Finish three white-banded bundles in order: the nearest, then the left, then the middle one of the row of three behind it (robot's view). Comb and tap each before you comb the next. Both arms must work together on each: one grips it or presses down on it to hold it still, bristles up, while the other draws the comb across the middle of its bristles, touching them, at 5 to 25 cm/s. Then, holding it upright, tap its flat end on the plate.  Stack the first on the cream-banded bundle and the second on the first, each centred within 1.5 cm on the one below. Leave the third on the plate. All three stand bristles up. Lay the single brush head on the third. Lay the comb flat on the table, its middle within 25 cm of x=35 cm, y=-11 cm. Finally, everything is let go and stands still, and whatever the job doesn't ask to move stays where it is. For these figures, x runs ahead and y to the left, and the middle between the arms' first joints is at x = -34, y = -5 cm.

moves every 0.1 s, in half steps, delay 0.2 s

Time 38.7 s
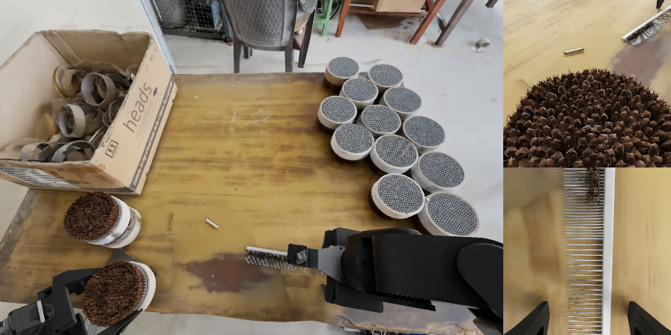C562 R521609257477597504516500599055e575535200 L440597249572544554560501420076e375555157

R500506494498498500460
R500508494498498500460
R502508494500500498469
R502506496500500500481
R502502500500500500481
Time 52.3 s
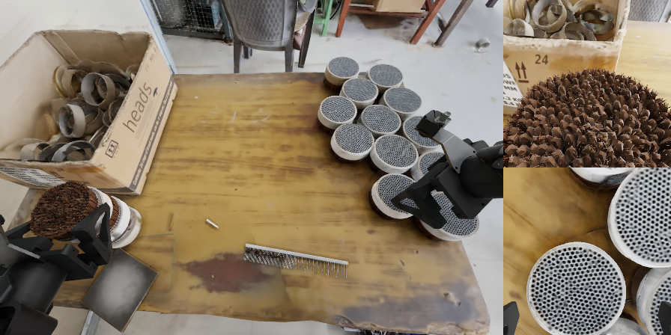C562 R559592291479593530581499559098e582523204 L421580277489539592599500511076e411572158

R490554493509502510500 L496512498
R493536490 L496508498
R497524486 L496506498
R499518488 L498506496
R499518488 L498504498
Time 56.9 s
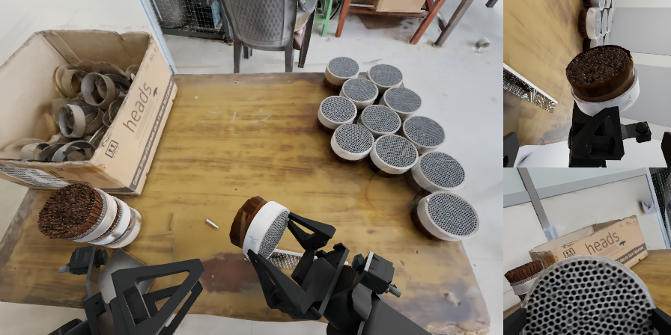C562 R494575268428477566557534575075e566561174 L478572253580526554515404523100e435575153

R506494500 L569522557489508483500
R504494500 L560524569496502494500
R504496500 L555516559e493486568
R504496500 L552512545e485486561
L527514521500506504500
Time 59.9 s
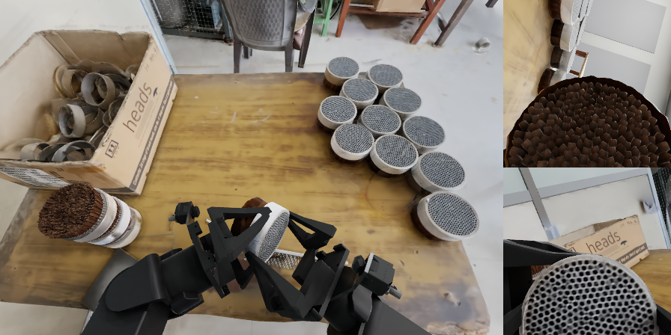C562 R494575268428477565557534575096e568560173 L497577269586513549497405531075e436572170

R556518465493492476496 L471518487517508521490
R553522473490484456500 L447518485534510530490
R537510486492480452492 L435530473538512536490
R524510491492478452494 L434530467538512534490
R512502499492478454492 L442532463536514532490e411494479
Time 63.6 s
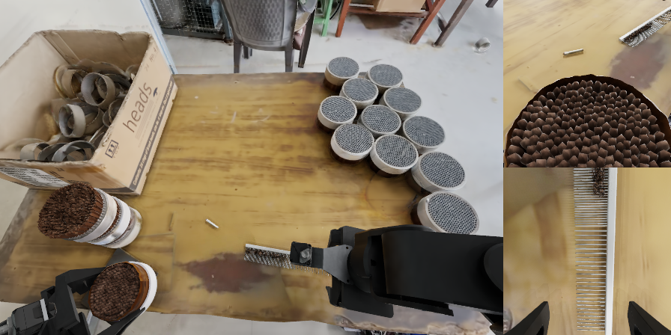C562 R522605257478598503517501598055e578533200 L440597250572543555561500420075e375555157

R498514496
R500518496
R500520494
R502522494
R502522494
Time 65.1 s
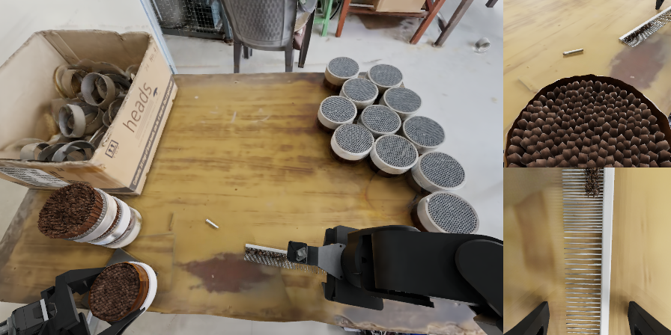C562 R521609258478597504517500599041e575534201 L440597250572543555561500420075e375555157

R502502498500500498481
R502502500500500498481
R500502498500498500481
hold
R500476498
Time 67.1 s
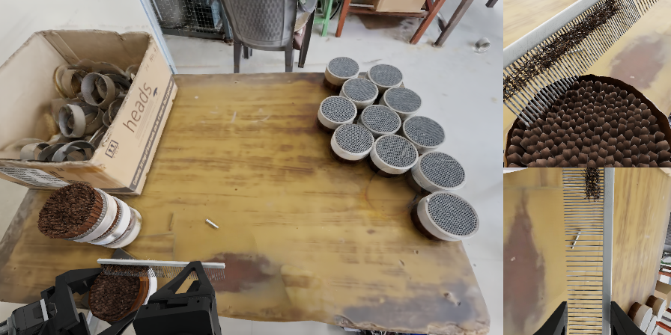C562 R471582255488569571497428570029e553548200 L440597250572543555561500420075e375555157

R510510501
R510510499
R510510499
R510510501
R510510499
R510508499
R508508500
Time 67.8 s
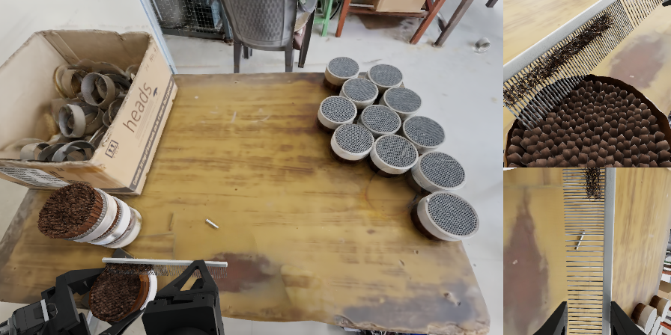C562 R471583255488569571498428570029e553549199 L441598249572543554561500420075e375555157

R504506500
hold
hold
hold
R503502482500502496490
R506502466500504494490
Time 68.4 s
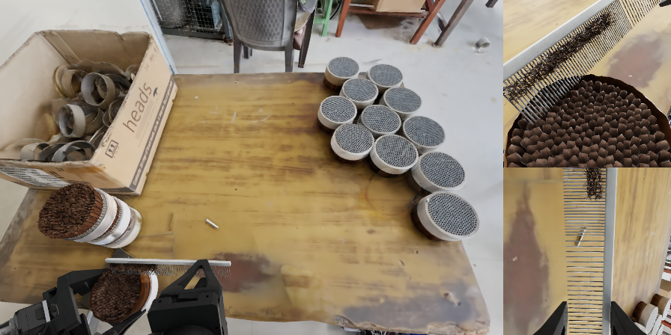C562 R472584256489570571498429570029e553550198 L441598249572543554560499420075e375555157

R497498448500502496490
R491496442500502496490
R483494441500504496490 L500498504
R479492441502504496490 L500498504
R480470455e483524477 L500498504
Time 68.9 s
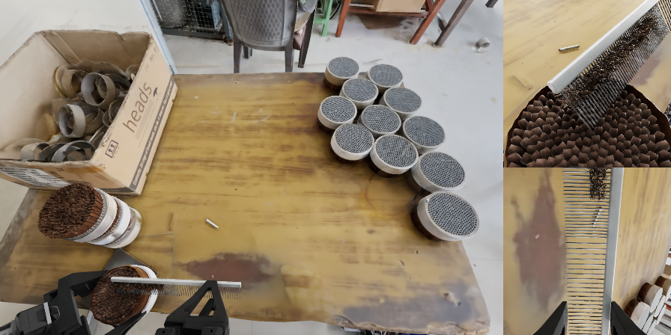C562 R477585247502570572498429570029e554553195 L441598248572544554560499420075e375555157

R484450469498492504490e491514484 L498498504
R532450502497498510490 L498498504
R574458528499500510490
R602488545486506509490 L488504501500478502490
R591506549469508512490 L476508501500454502490
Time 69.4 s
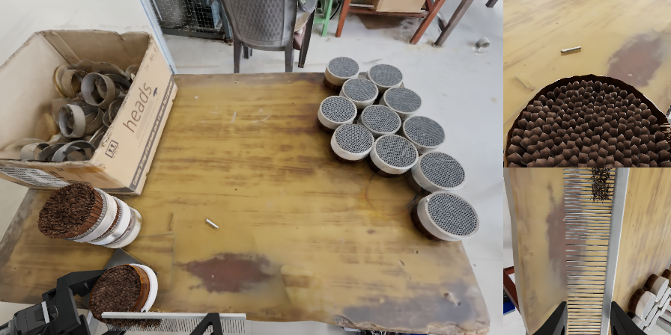C562 R483583241502574567495433574029e557555191 L441598249572543554561499420075e377557154

R571506560467510512490 L483514479500448496490
R561512565465512512490e523464527 L498528466496452494490
R565522559460512510490 L491524476498452494490
R573528560460514510490 L475516487500450498490
R573526564460514508490 L489512487498472498490
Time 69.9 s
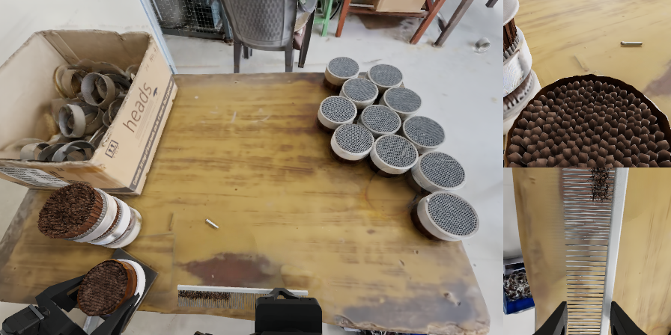C562 R502594247497595532504468595029e570547192 L431600252538543582591502458075e385563143

R571528562458514508490 L511510481498496496490
R551532555470514508490 L505508488
R534538544482512505490e478466545 L501508488
R497532524492504504490e474482531 L501510488
R485520519 L501510488
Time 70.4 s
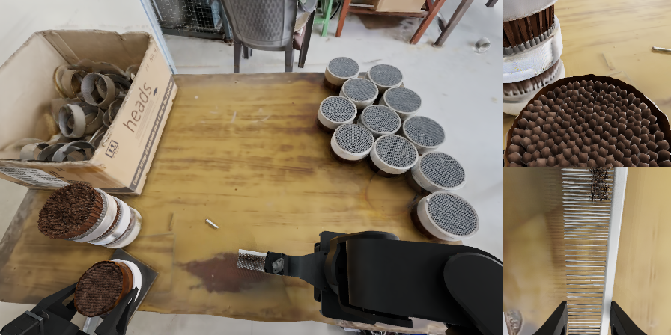C562 R521607256493600500515501599029e572538200 L430601252528542587595501469075e392567137

R477502515502498504521 L501508490
R478492509502498502521 L500506492
R478478509502498502517 L500502498
R500500500500500500500
R500500500500500500500
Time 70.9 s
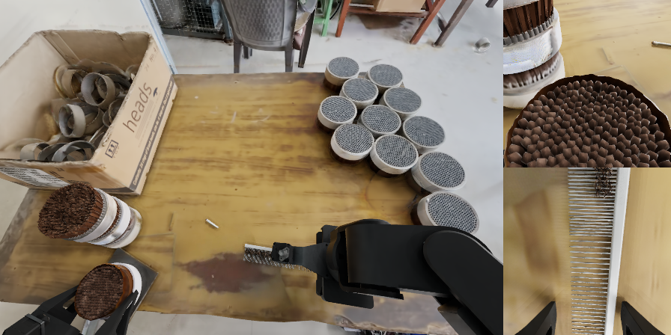C562 R522609257495600499514502599048e570537203 L430602250527543586595501469075e392567137

R498496502
R494496500
R494496502
R492496502
R492496502
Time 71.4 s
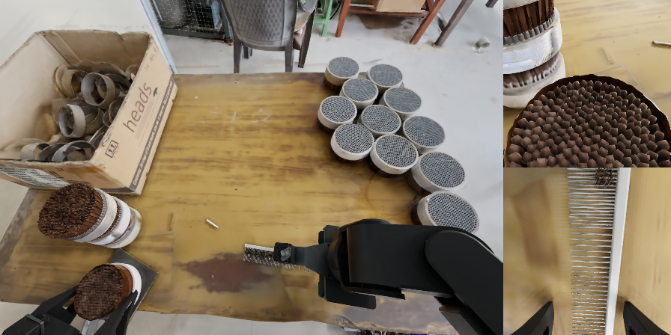C562 R522609257495600498514502599049e570537203 L430602250527543586595501469075e392567137

R492496502 L500504498
R492496502 L500510496
R492496502 L500514494
R492496502 L498522492
R494496502 L498526494
R494498500 L498526494
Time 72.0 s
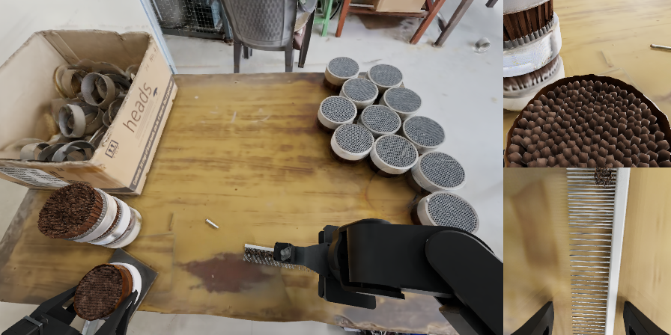C562 R522609257495600498515502599049e570537203 L430601250528540587595500469075e392567137

R494498500 L498528496
R494498500 L498528496
R496498500 L498526498
L498526498
L500524500
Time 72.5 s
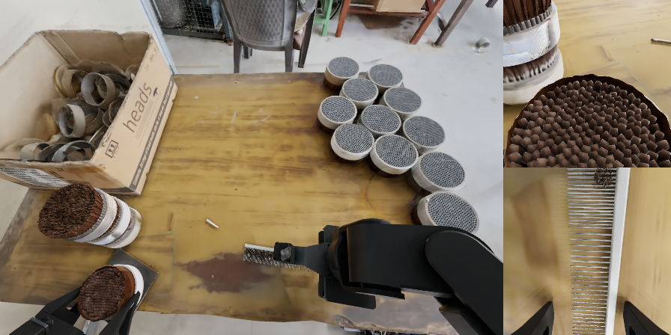C562 R522609257495600498515502599049e570537203 L430604250528541587595501469075e392567137

L502524500
L500528498
L500536496
L500500500500500500490
hold
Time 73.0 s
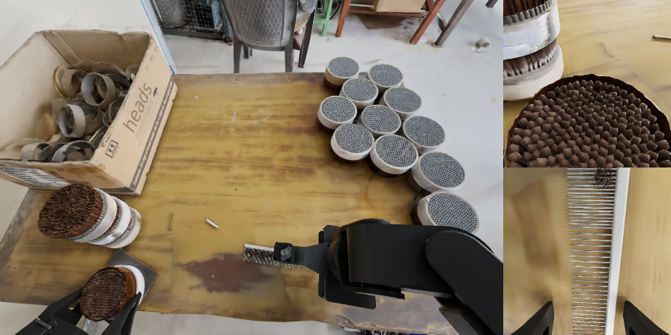C562 R522609257495600498515502599049e570537203 L430605250528539588595501469075e392567137

hold
hold
R500474500 L500490502
R500448500 L500478502
R518416499 L502498502
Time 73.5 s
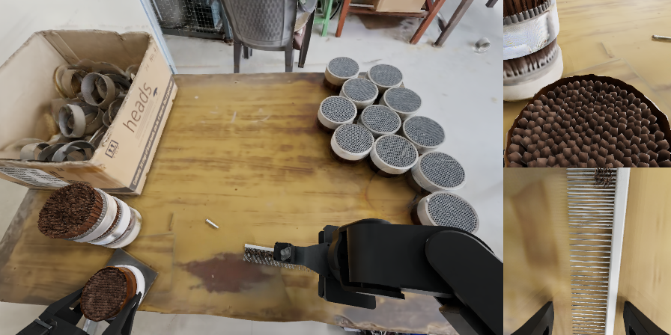C562 R522608256496600496515504599049e572536202 L430605250528540587595501469075e392567137

R538396494 L500520502
R546410496508500500500e572444490 L498514500
R536430496508498500500e560438499 L498498498
R524456501506494496500 L500496500
R505474510506496500500 L500504502
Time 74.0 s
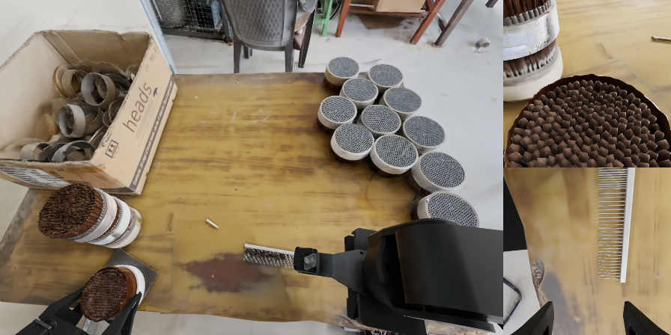C562 R529592251495600495516506599049e581531199 L430605250528541587595501469075e392567137

R500490508e505476512 L498508502502500500522
R500490508e505476512 L498508500500500500522
R505486510 L498510498500500500516
R507486510 L498510498
R502488508 L498512498
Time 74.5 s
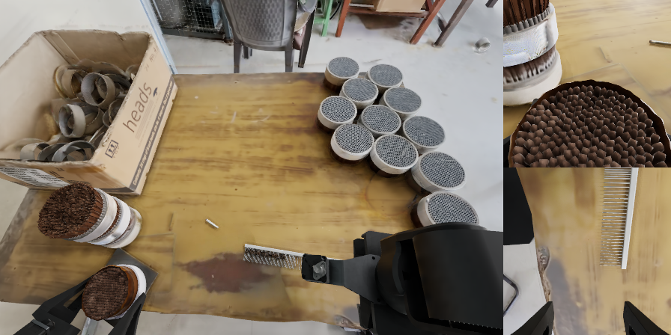C562 R529591251495600496514505599049e584526200 L431603250529538588595501469095e392567137

R500490508 L496512498
R500496504 L498510498
L498506500
hold
L495484486
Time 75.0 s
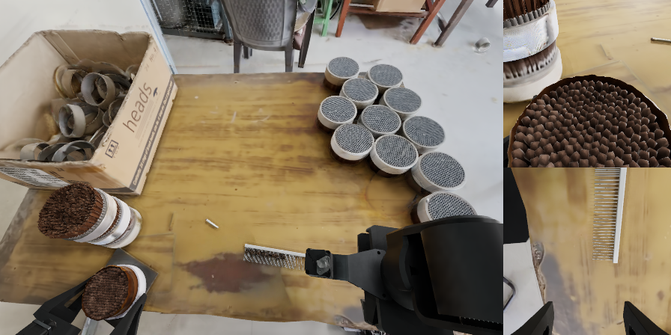C562 R530589252495600498515503599049e585525200 L430605250529539588595500469096e391566136

L493466472
Re505474514 L485428449
Re505466516 L479402433
R508496502502498494500 L486422457506500500500
L499454488508500500500
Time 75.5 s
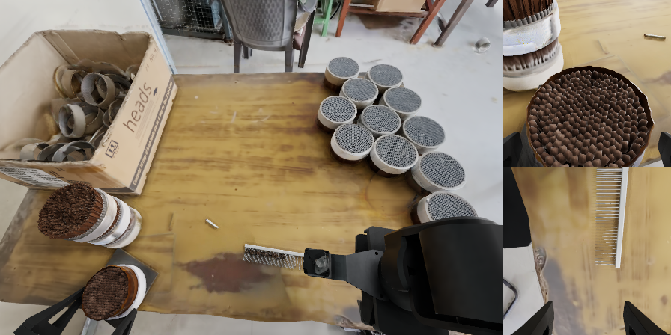C562 R530589252495600498514503599049e585523201 L427598241528542586595500469096e389564130

R494504496 L504478506
R496502500 L504484506
L504484506
R500504498 L504484506
L502486504
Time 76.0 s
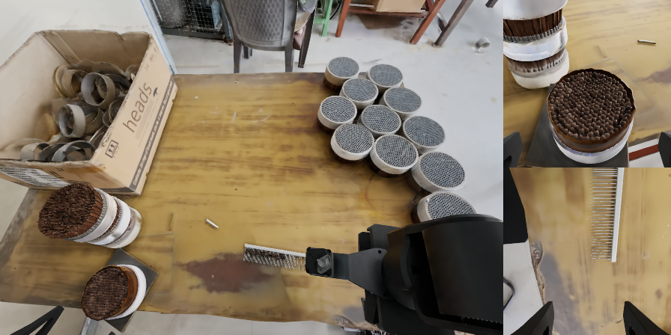C562 R530589252495600498515503599049e585521202 L426594238528541587595501468096e386561125

L502490504
L502494504
L502496502
hold
hold
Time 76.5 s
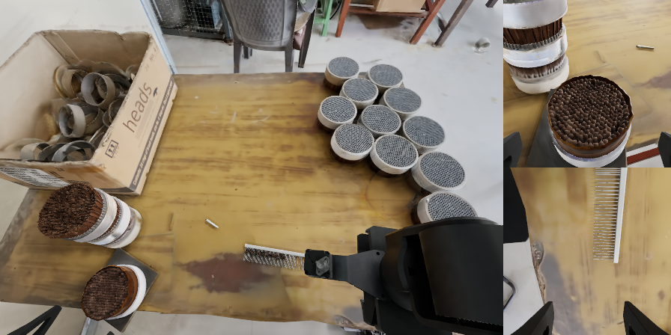C562 R530589252495600498515503599049e585521202 L427593238529540587595501468096e386562126

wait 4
L510484509494502502500
L521468517488504505500
L554462543480510509482
L579478558469516516482
L596482573467518516476
L594490573463516516486
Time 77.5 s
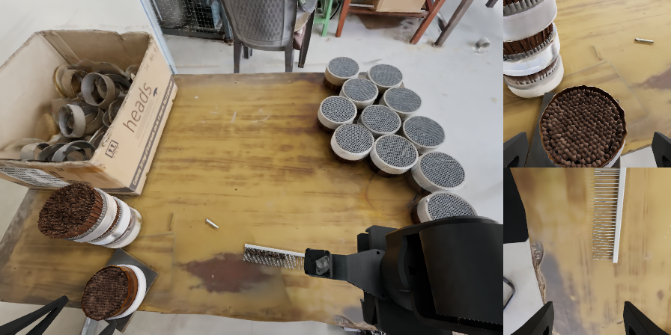C562 R530589252495600498515503599049e585521202 L434589245528559576593503464076e389564138

L588512574461514518485
L582530578459514518493
L576546580459514518495
L572554582461512518500
L562566569461510518500
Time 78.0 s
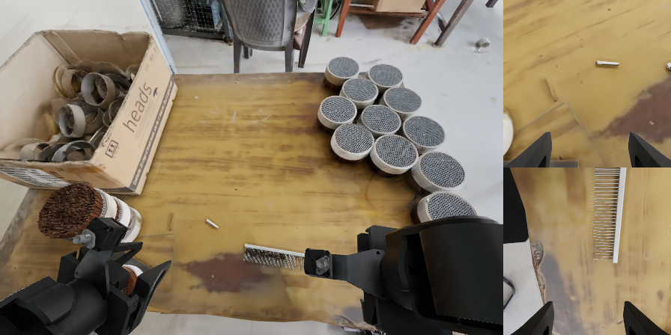C562 R530589252495600498515503599049e585521202 L456587265525583550587503451053e402564174

L553574559463508516500
L524580531475504511500
L502580504484500507500
L491564484488498507500
L487546483488498507500
